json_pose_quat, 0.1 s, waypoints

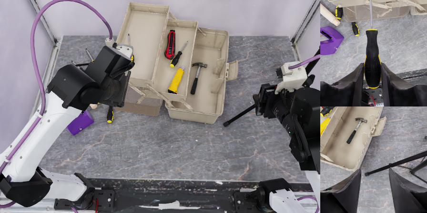R 248 -255 306, 92 17 -34, 18 -98 0, 46. L 236 168 315, 62 -8 -78, -23 -97 -9, 24. Camera -169 17 962, 50 3 -87, 2 -100 -3
{"right": {"position": [0.248, -0.255, 0.306], "rotation": [0.053, -0.815, -0.076, -0.572], "gripper": 0.046}, "left": {"position": [0.236, 0.168, 0.315], "rotation": [0.002, -0.935, 0.126, -0.331], "gripper": 0.024}}

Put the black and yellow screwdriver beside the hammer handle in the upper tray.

{"right": {"position": [0.248, -0.255, 0.307], "rotation": [0.050, -0.813, -0.073, -0.575]}, "left": {"position": [0.272, 0.153, 0.339], "rotation": [-0.027, -0.935, 0.126, -0.331], "gripper": 0.001}}
